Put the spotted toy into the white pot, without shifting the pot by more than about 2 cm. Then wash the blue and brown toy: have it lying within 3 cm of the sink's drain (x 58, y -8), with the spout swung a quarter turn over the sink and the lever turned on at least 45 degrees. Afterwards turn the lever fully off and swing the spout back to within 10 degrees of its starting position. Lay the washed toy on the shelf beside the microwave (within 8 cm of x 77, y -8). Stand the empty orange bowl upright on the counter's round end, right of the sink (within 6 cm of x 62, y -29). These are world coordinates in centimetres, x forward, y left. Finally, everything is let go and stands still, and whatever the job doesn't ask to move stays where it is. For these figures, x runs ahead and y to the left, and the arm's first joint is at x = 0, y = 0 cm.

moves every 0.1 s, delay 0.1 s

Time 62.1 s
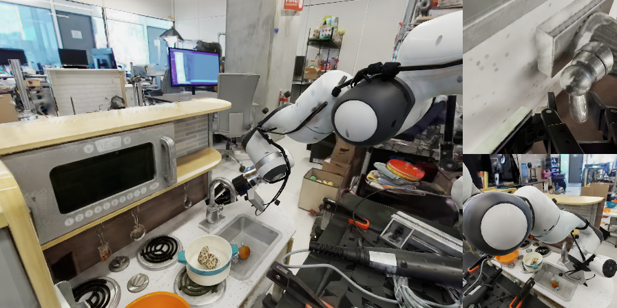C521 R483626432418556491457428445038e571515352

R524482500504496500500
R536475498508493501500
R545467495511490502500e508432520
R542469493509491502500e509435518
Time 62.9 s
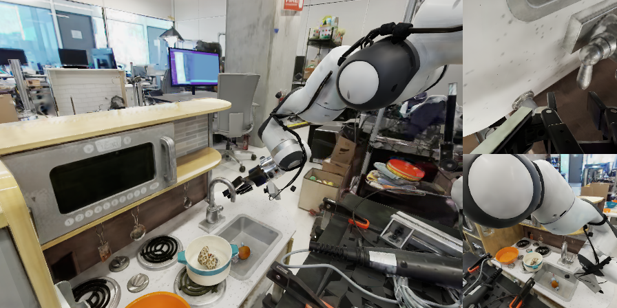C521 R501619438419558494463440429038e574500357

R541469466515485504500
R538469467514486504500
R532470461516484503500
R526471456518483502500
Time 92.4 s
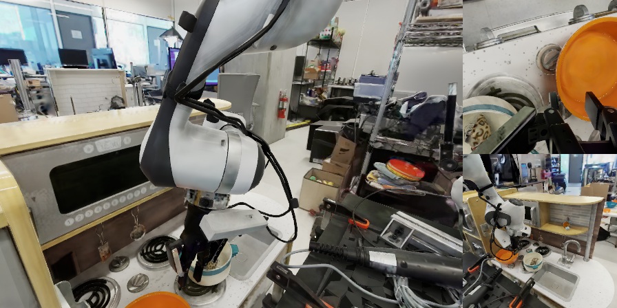C521 R483609334482595476426471439034e544452308

R502513493496500500500
R502512493496500500500
R502511493496500500500
R501511493496500501500
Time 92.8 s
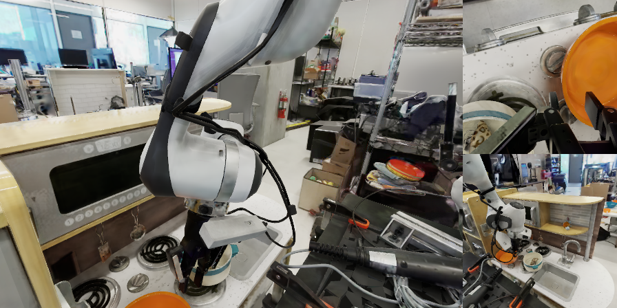C521 R483613334483595476426471439034e542455308

R501508493496500501500
R501506493496500501500
R501503493496500501500
R501502493496500501500
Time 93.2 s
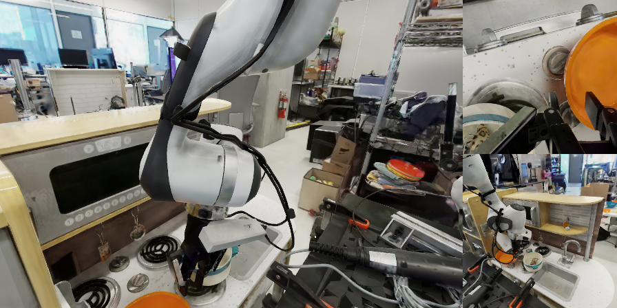C521 R483615334483596476426472439034e541457309

R501501493496500501500
R502501493496500501500
R502501493496500501500
R501500494496499501500
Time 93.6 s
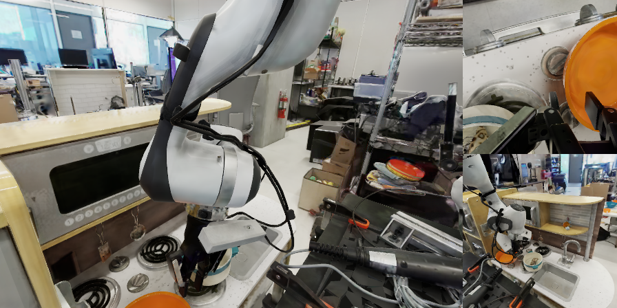C521 R483615333483595474426470440034e541457309

R501500496
hold
hold
hold
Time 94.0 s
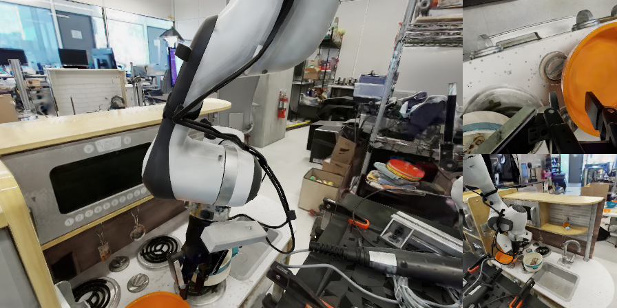C521 R484615332483594472426468440034e542457310

hold
hold
hold
hold
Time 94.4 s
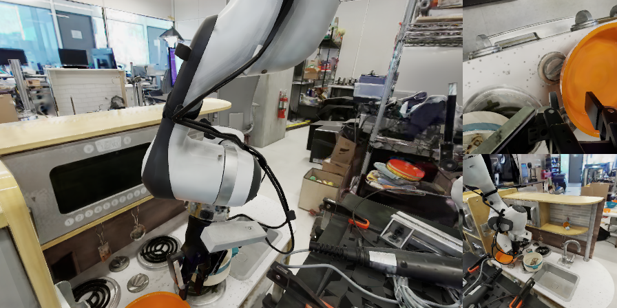C521 R483615332482594471426468440034e541458310

hold
R499505499503500499500
R498511498506499499500
R496519496506499499500
R495525496506499499500
R495528496504500499500
R495528499504500499500
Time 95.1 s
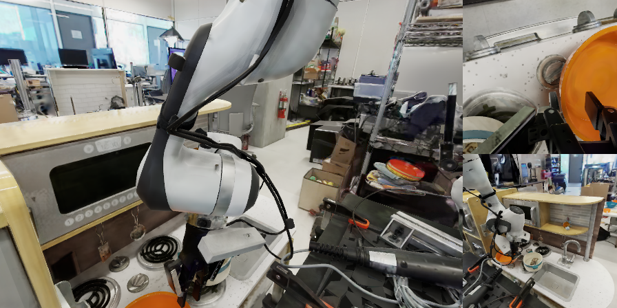C521 R483619330484595474427470438034e540461309

R495523501503500500500
R495519503503500500500
R495513503503501501500
R496509504503501501500
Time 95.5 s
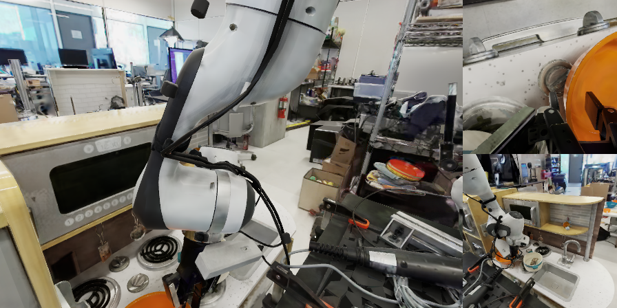C521 R482625329484595474427471438034e538465308

R497506504503501501467
R498504504503500500467
R498503504503500500469
R499502504503500500478
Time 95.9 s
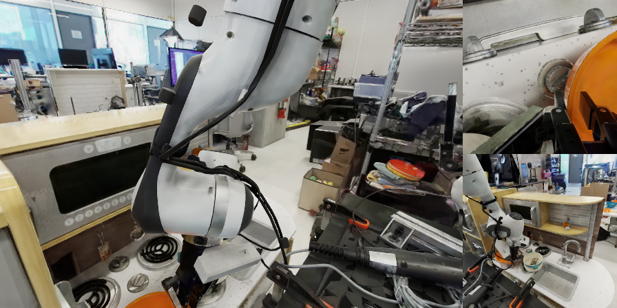C521 R481626329484595474427471438013e537467308

R499502504503500500487
R500502502
R500502501
R500502501
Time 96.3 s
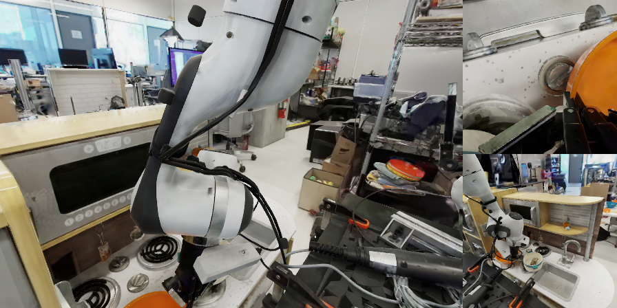C521 R481626329483596476427471438004e537467308

R501502501
R501502500
R501502500
R501502500
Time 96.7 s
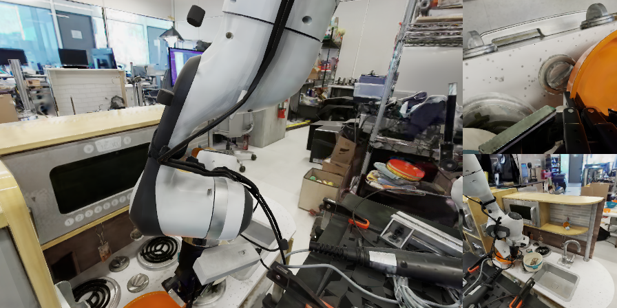C521 R481626330483596477427472438004e538465307

R501478500
R501454500
R501430500
R503410497
R506422493497501499497
R511443490496501498497
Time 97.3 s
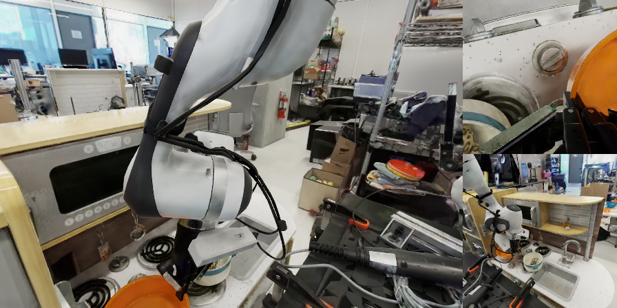C521 R478614332482596480428473436004e539459304

R516466489495501498497
R518483491496501497497
R516489493496501497497
R512489494496501497497
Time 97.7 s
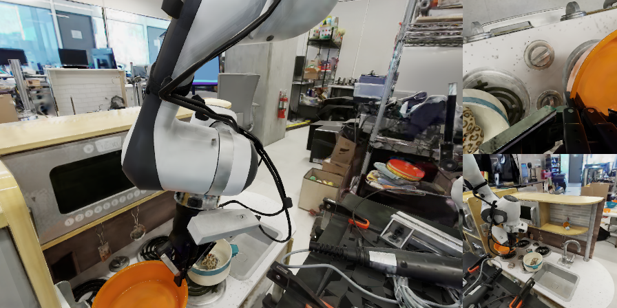C521 R479606331482596479428473437003e543450302

R507488495497501498497
R503488497
R500491498
R500495498
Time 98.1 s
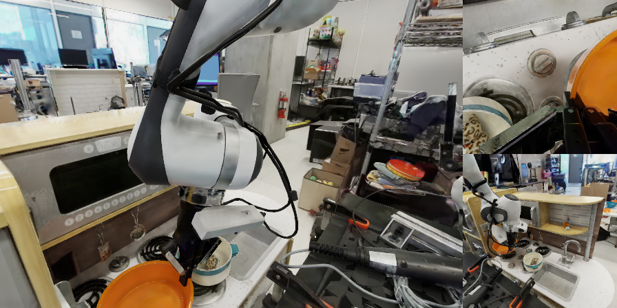C521 R481603330484596477427472438003e544449302

hold
R500503500
R500504501
R499504501
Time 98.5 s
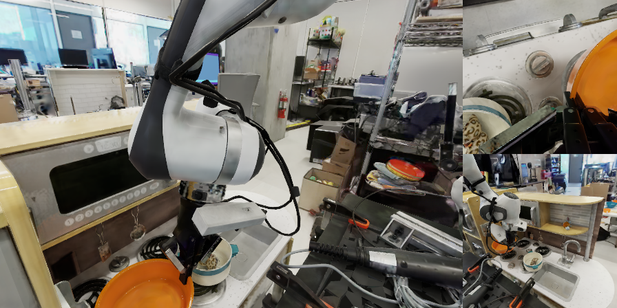C521 R482602329484596476427472438003e545447302

R498504502
R498503502
R498503502
R498503502
R498504501
R507503514500501500497
R515503526500503501497
R522502537500504501497
R519500531499503501497
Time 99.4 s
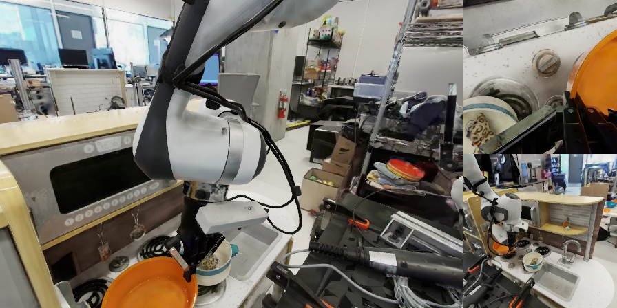C521 R484603333484596477425474439003e545448303

R522499531499503502497
R523498530498503502497
R526498532498503502497
R520497524498502503497
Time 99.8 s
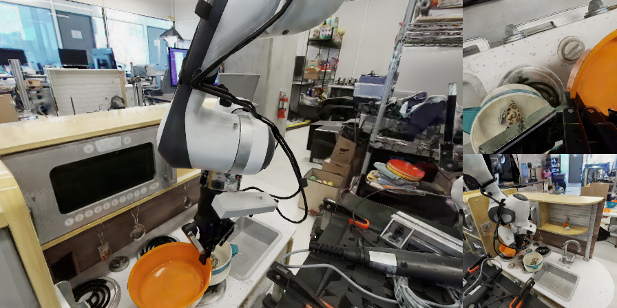C521 R491603345484596479422475443003e546448308

R521497526498503503497
R522497527498503503497
R525496531498504503497
R520496524498503503497
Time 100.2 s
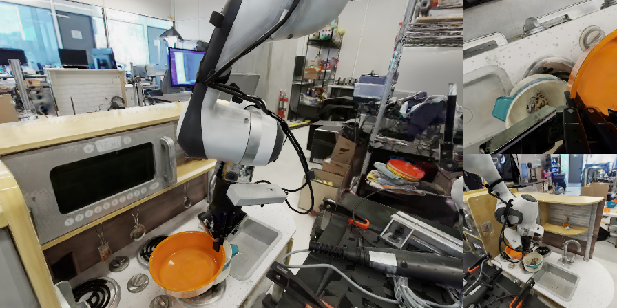C521 R498603355484596479420475446003e548448312

R521497526498503503497
R521497528499503503497
R524497532499504504497
R518498525499503504497
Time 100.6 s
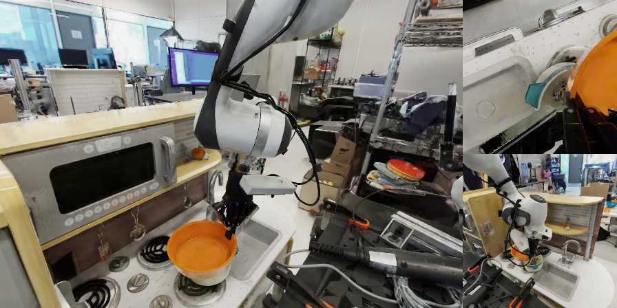C521 R504603363483596480418475449003e550448316

R519499527498503504497
R520499529498503503497
R522499534499503503497
R515500528499502503497
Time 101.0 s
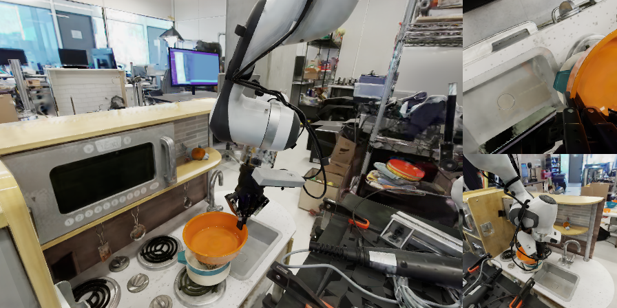C521 R511602372482596480415474453003e552448320

R516501530499502504497
R517502532499503503497
R520503537499503503497
R516503530499502503497
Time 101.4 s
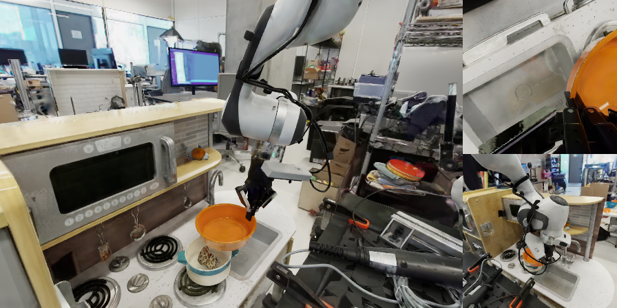C521 R519602382481596481413474458003e554449325

R517504532499502503497
R517506534499502503497
R520507538499502503497
R515507530499501503497
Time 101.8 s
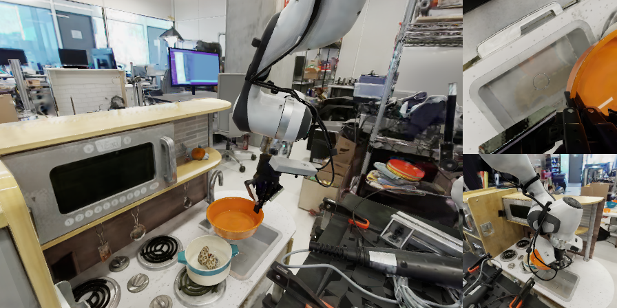C521 R525603392479596482412474461003e556451330

R517508532499501503497
R517510534500502503497
R519511539500502502497
R515509532
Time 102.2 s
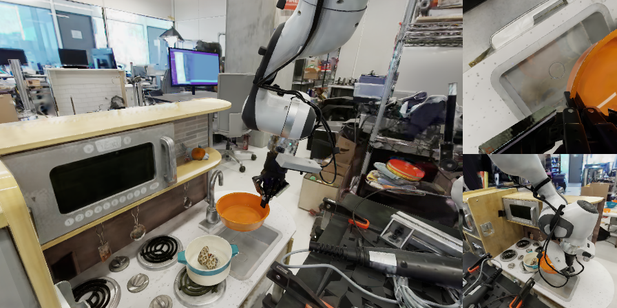C521 R531605401478596482410473465003e557455335

R516511533499501503497
R517512535499501503497
R520514540499501503497
R515511533
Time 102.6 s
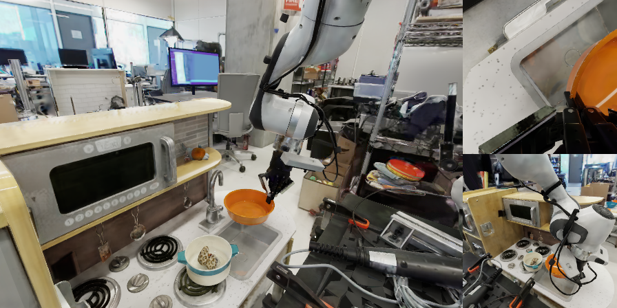C521 R537607410478596483409473468003e559460340

R516512535500501502497
R517513536500501502497
R519514540500502502497
R515512533
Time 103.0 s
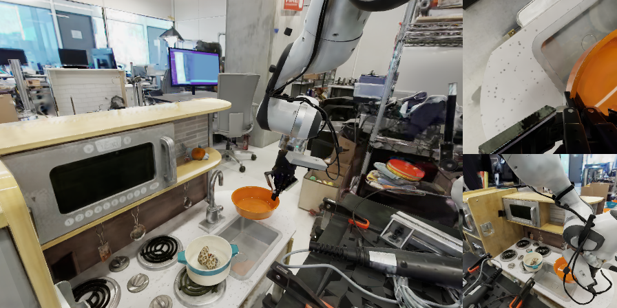C521 R543610420477596484408473471003e562466345

R516512535499502502497
R517513537499503502497
R519514542499503502497
R515512535499503502497
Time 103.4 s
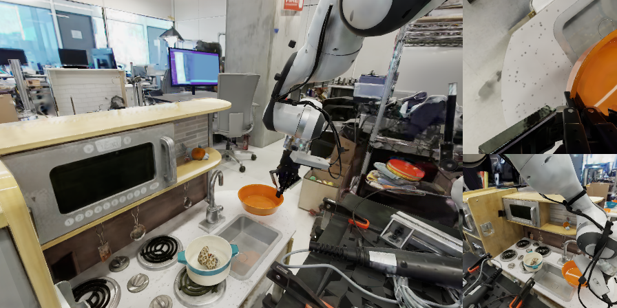C521 R549613428477596484408473473003e565471349

R516513537499503502497
R517513538499504502497
R519514543499504502497
R515511536500503502497
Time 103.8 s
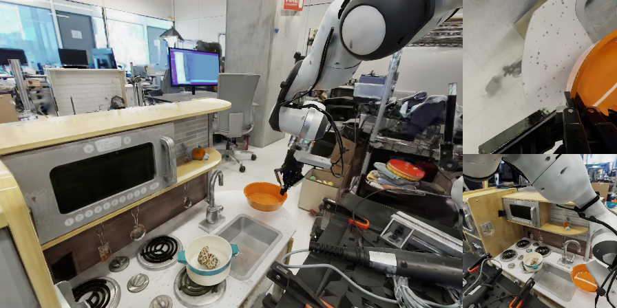C521 R555615437476596484407473476003e569478354

R509519525
R502526515
R497529508
R494529506
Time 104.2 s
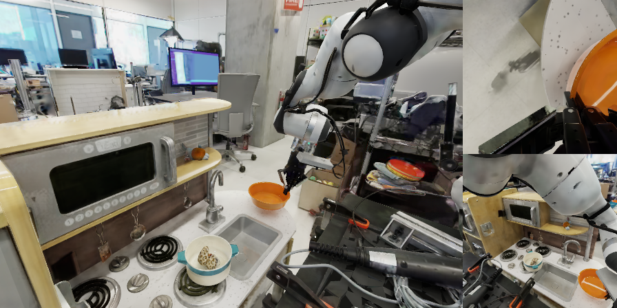C521 R559621443476596485407473477003e573487357

R494524507
R495519509500502503497
R495513510501502504497
R496509510501502504497
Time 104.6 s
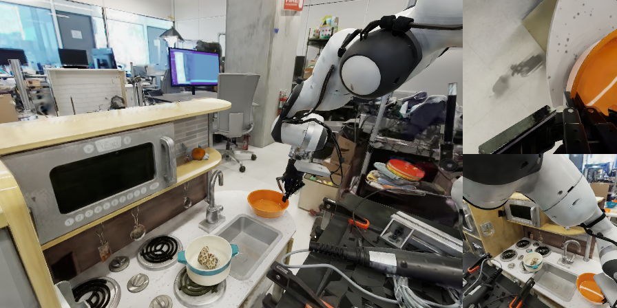C521 R559628442478596484406474476003e574493358

R496506510501502504497
R495505509501502504497
R495503509501503504497
R495503508501503504497
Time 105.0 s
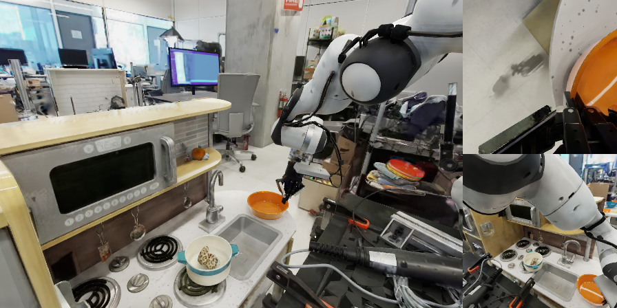C521 R559629443478596484406474476003e574495358

R496503507500502504532
R496502507500502504532
R496502506500502504530
R496502506500502504521
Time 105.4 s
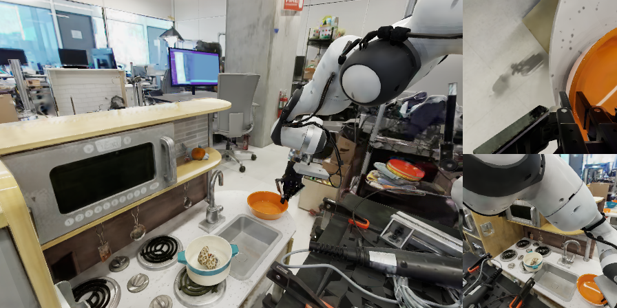C521 R558630443477596484406474476018e575496358

R497501505500502504513
R498500504500502503500
R498500502
R498500500
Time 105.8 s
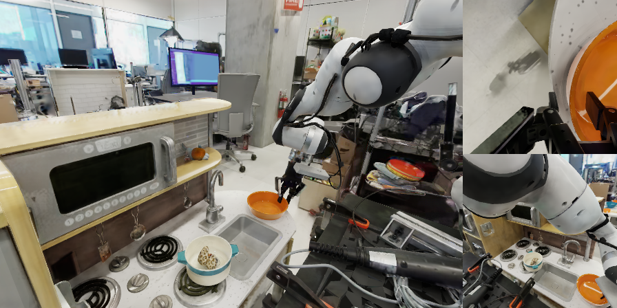C521 R558630445474595485407471478035e576497359

R497500499
R498500499
hold
hold
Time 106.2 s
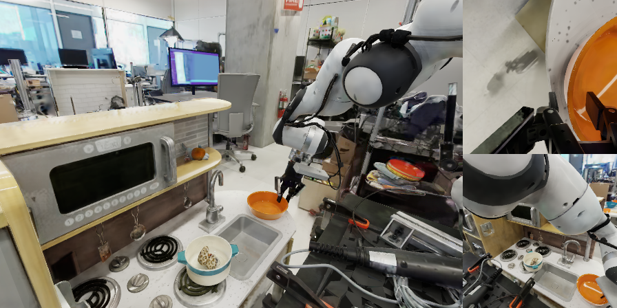C521 R557630445473595485407470479035e577496359

hold
R505483501
R509466503
R510450503500499499527
R509436501500499500527
R507430496499500500540
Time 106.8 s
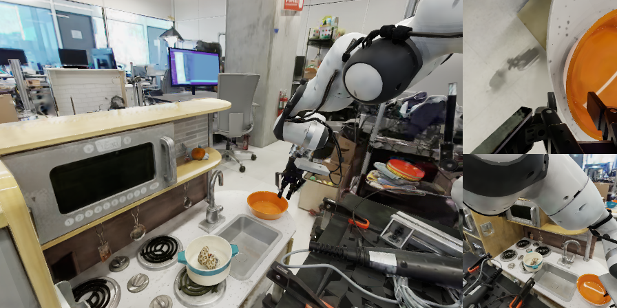C521 R559624448474595486407471478042e576493359

R506428491499499500540
R506447487499499500533
R506467484499499499525
R507484483498498499516
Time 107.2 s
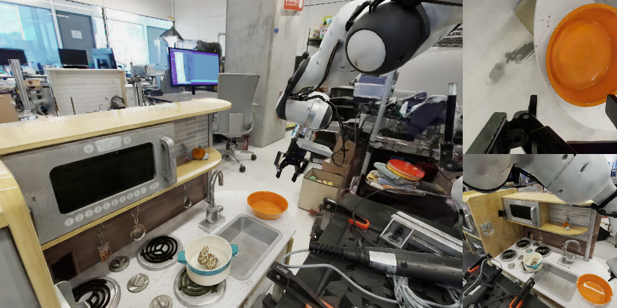C521 R558606450472595487407470480080e574481358

R508494483498497498508
R509497486499497498500
R508496489499497498500
R507494491
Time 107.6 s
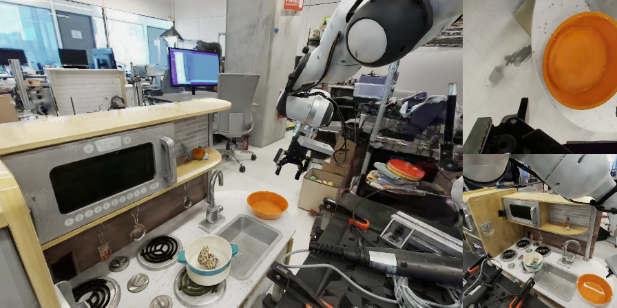C521 R559606448473595485407470479088e574479357

R505494495
R503495497
R501498499
hold
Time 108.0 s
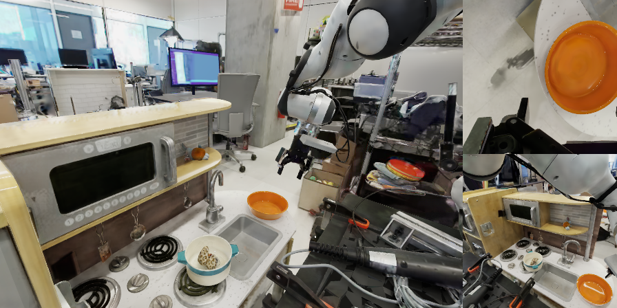C521 R560604446474595484407471478088e573476356

R500503501
R500503502
R500503502
R500503503
R500502503
R500503503
R500503502
R500503502
R499503502
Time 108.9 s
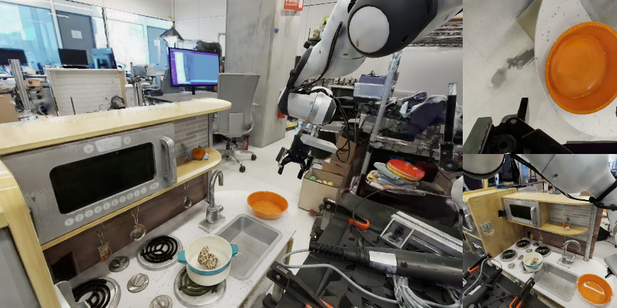C521 R560604446474595485407471478088e573475356

R499502502
R499502502
R499501502
R499501502
R499501502
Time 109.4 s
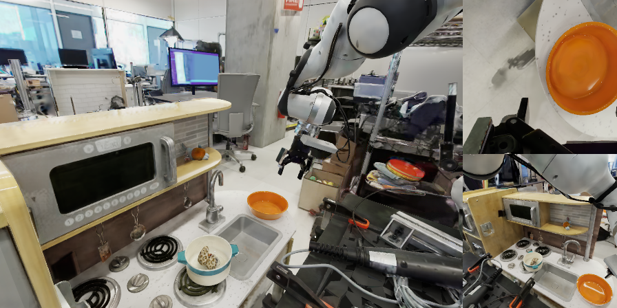C521 R560604446474595485407471478088e573476356

hold
hold
hold
hold
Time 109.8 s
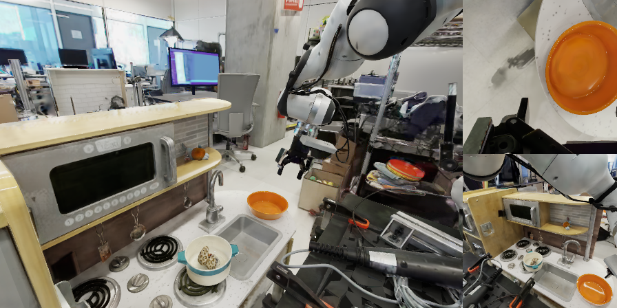C521 R560604446474595485407471477088e573476356

hold
